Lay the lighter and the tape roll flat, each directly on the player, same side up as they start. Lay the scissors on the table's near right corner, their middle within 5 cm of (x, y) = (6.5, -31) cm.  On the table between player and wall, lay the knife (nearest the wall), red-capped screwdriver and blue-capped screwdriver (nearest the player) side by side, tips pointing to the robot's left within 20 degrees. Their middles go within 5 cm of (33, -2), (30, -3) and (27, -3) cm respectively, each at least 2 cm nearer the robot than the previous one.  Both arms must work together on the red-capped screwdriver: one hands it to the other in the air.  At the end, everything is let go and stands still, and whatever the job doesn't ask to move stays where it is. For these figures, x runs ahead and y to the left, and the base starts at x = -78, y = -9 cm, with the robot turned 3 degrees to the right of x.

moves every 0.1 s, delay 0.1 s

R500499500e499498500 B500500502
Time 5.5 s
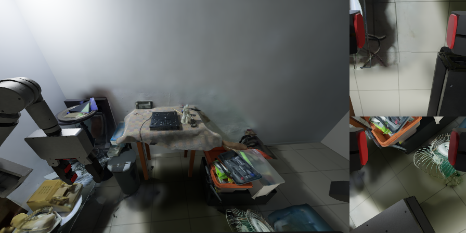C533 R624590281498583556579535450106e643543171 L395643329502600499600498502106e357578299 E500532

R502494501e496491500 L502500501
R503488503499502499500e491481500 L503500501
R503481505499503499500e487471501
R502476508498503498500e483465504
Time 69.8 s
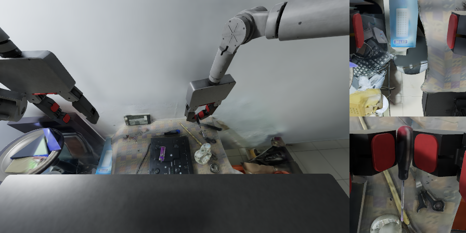C552 R533634353497599516597498525003e587500294 L394607329503600499600497501106e361549304 E500552

R487498495499519504498e495500499
R486498495498520505498e494500499
R485498495498521505498e494500498
R484498494498522505498e493500499
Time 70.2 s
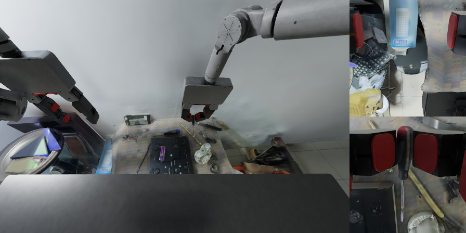C552 R527633350495599514599506491003e584500294 L394607329503600499600497501106e361549304 E500552

R484498494498522505498e494500498
R483497494498523505498e493500498
R483497493497524505498e493501498
R483498493497524505498e493501499
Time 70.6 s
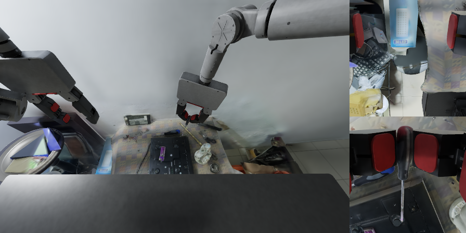C552 R520632348493599513590512457003e580501293 L394607329503600499600497501106e361549304 E500552

R483498493497524505498e494500498
R483498492497524505498e494500498
R483498492497524505498e494500498
R483498492497523505498e494500498
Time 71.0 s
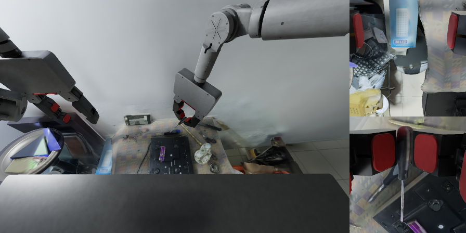C552 R514631345491599512570515431003e578501293 L394607329503600499600497501106e361549304 E500552

R485498492496522505498e494500498
R485497492496521504498e493501498
R485497493497520504498e493501498
R487498493497519503498e495501498
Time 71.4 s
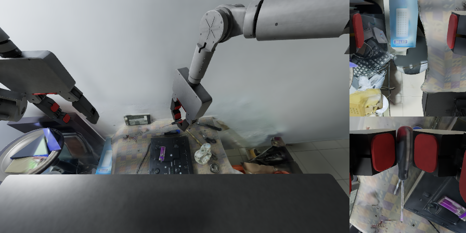C552 R506630341488599510539514409003e575501292 L394607329503600499600497501106e361549304 E500552

R489498494497517503498e495501499
R489499494497515503498e496500498
R490499495497514503498e496501499
R492499496498512502498e497501499
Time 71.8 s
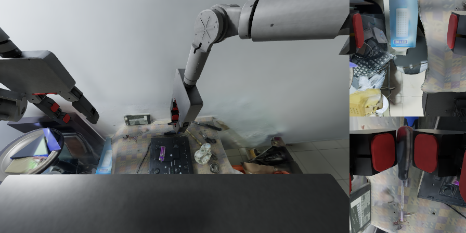C552 R501629337486599508516510402003e573502291 L394607329503600499600497501106e361549304 E500552

R494499497498509501498e497500499
R497500498498506501498e498500499
R498500498499503501498e500499499
Re501499500
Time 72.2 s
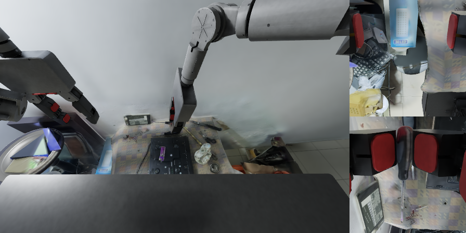C552 R499629336485599507506508401003e572502291 L394607329503600499600497501106e361549304 E500552

hold
hold
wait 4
L503500501500501500500e502500501
L510501503500505499500e506501503
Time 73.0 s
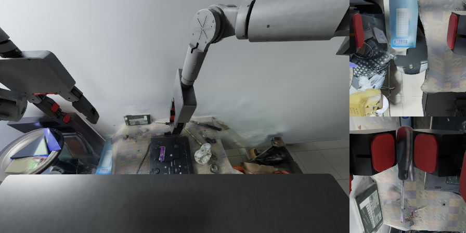C552 R499629336485599507506508401003e572502291 L394607329503600499600497501106e362549304 E500552

L520503507501511498500e511502506
L530504510502516498500e517502508
L539505511502520498500e523503510
L547505512502523497500e528503511
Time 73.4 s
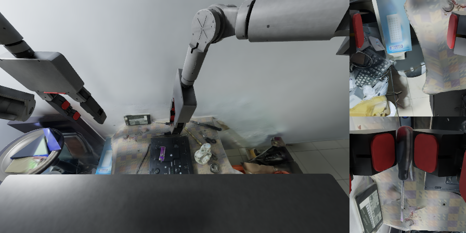C552 R499629336485599507506508401003e572502291 L406609333505600500597495478106e369550308 E500552

L553506512503526497500e531504511
L558506511504529497500e534504510
L562505510505530496500e537504509
L564504507505531496500e538504507
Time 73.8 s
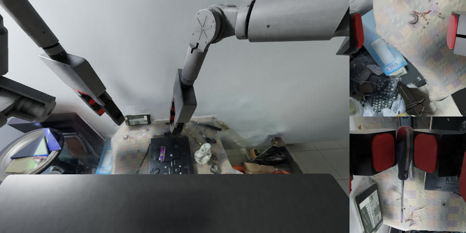C552 R499629336485599507506508401003e572502291 L431611338511599502579492439106e383552312 E500552

L565503504506531497500e539502505
L565502502506530497500e539502503
L562501499506529497500e538501501
L558500497507528498500e535501499
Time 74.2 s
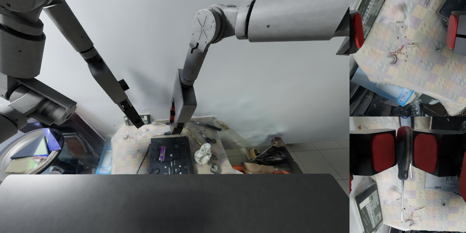C552 R499629336485599507506508401003e572502291 L455612339516599504548496412106e397553314 E500552

L553499495507525498500e531500498
L546498495506521498500e526500497
L537498495505517498500e522500497
L527498496504513499500e516500497
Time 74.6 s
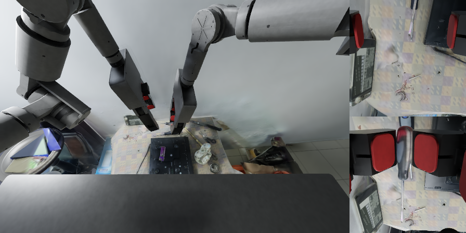C552 R499629336485599507506508401003e572502291 L478612337522597507512504401106e410553313 E500552

L516499497502507500500e510499498
L506500499e503500499
hold
hold
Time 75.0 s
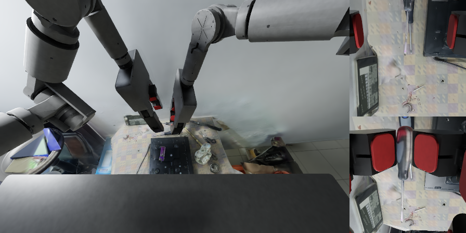C552 R499629336485599507506508401003e572502291 L482612336522597507505506400106e414554312 E500552

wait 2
L504507500e500506500
L510520502e503514499
L512522502e503516499
L506511500e501508499
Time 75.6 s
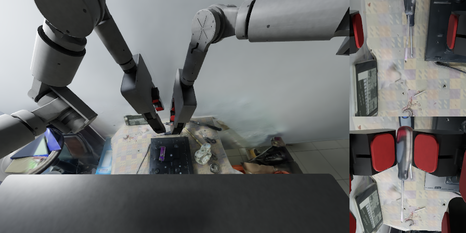C552 R499629336485599507506508401003e572502291 L484617337522597507506506400106e414556312 E500552

L501502500
hold
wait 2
L501503499501501500460
L502506499501502500460
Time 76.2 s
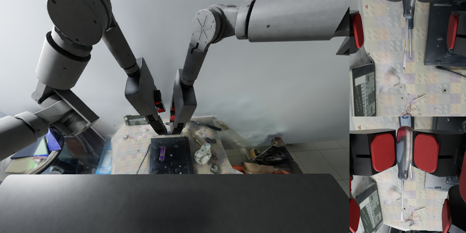C552 R499629336485599507506508401003e572502291 L485619337522597508505507400060e415558312 E500552

L502506500500501500490
L502504500500501500492
L502504499500501500520
L502505499
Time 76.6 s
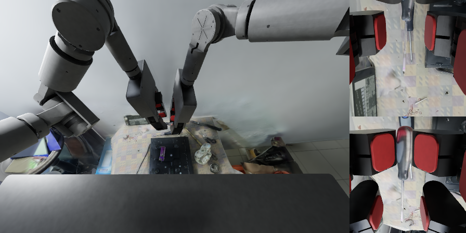C552 R499629336485599507506508401003e572502291 L486621336523597507503507400046e414559312 E500552

L502505500500501500505
L501504500501501500512e495499501
L501503500501501500506e494499501
L501503499
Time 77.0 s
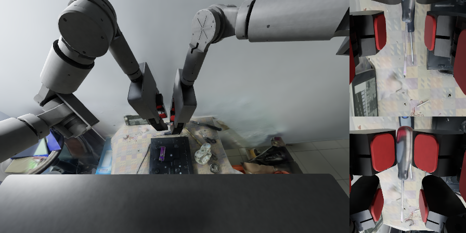C552 R499629336485599507506508401003e572502291 L487623337522597508502508400050e414560312 E500552

L501502500500500500506
L501502500500500500511
L501502500500500500510
L500503500
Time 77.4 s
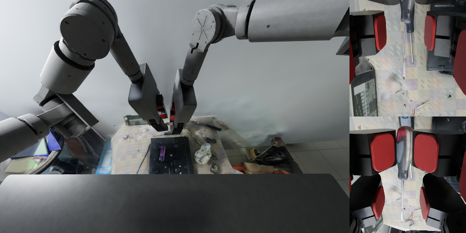C552 R499629336485599507506508401003e572502291 L487623337522597508502508400054e413560312 E500552

L500503500500500500505
L501502500500500500513
L501502501500500500508
L500502501
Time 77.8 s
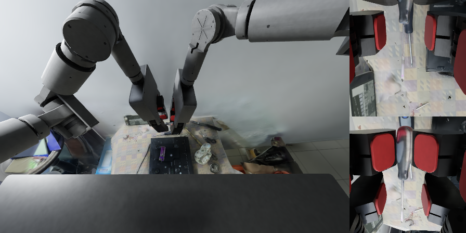C552 R499629336485599507506508401003e572502291 L488624336523597508502508400053e413561312 E500552

L500502500
L501502500500500500510
L501502500
L500502500500500500493
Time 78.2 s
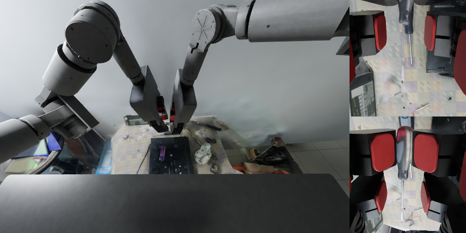C552 R499629336485599507506508401003e572502291 L488625336523597508502508400055e413561312 E500552

L500502500500500500460
L501501500499500500467
hold
hold
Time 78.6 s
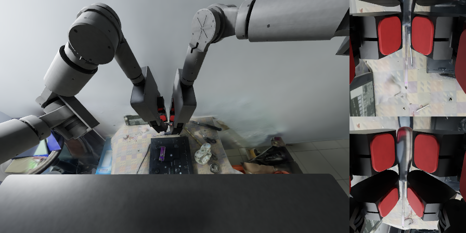C552 R498629336484598507506508401003e572502291 L487627337522597507502507400002e413562312 E500552

hold
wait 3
R500499500500500500540
R500498500500500500540
R501497500500500500540
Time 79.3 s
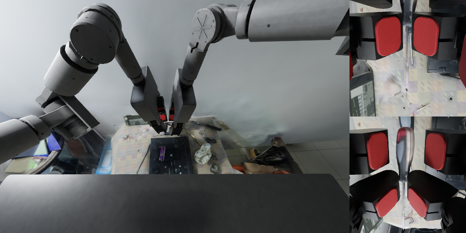C552 R498629336484599507506508401048e572502291 L487626337522597507502507400002e413562312 E500552

R502495500500500500540
R506496500500500500540
R509497500500500500525
R510498500500500500510
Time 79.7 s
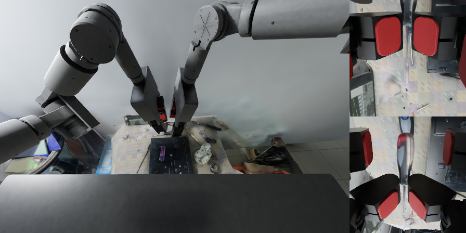C552 R501628336485599507506508400106e574501290 L487626337522597507502507400002e413562312 E500552

R509498500
R507498501e511499504
R506498500e511499504
R505498499
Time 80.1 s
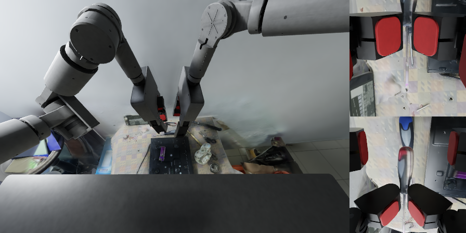C552 R505627337485599508506509401106e577499291 L487626337522597507502507400002e413562312 E500552

R505498499
R504497499
R504497500
R504498499
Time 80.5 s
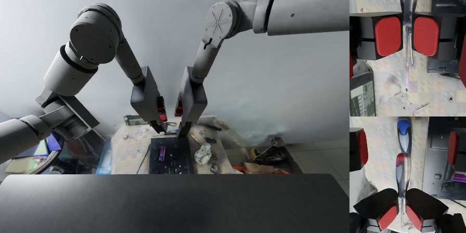C552 R507626336485599507506508401106e579499291 L487626337522597507502507400002e413562312 E500552

R503499499
R502498500
R502498500
R503499499
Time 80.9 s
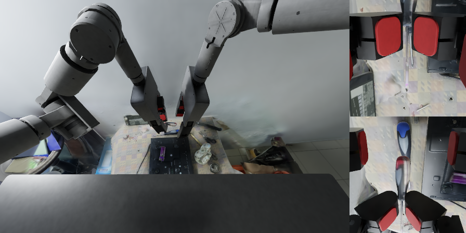C552 R509626336486599507506508400106e581498291 L487626337522597507502507400002e413562312 E500552

R502499499
R502499500
R502499500
R501498500
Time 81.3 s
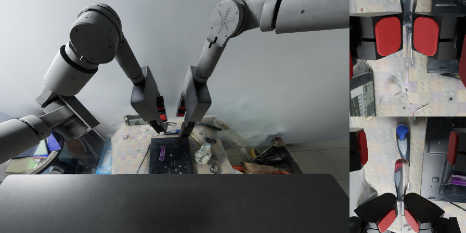C552 R510626335486599507506508400106e582497291 L487626337522597507502507400002e413562312 E500552

R501498500
R502499499e507501503
R502499499e507501503
R502499500
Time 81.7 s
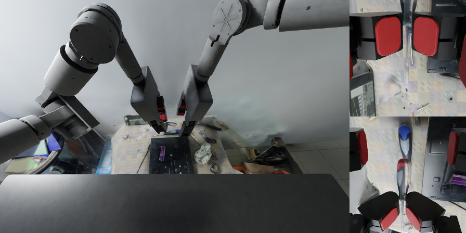C552 R509624336485598508506509401106e583497291 L487626337522597507502507400002e413562312 E500552

R502499499
R502499500
hold
hold
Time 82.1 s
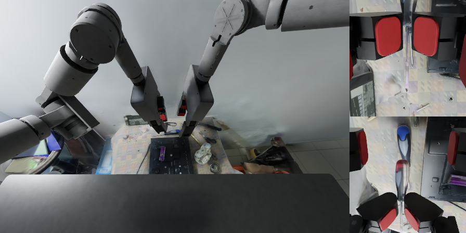C552 R510625335485599508506509401106e584497291 L487626337522597507502507400002e413562312 E500552

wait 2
L494516510501499499498e490513500
L481547526e474534498
L475555526501499501498e472536496
L486529512e486518497
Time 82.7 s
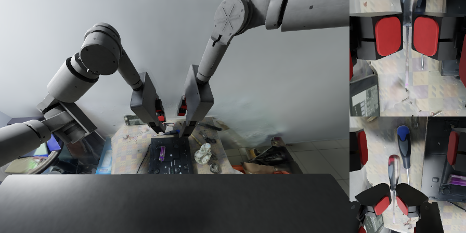C552 R510625335485599508506509401106e584497291 L481641345522597509503509400002e407569312 E500552

L499506501
hold
hold
hold
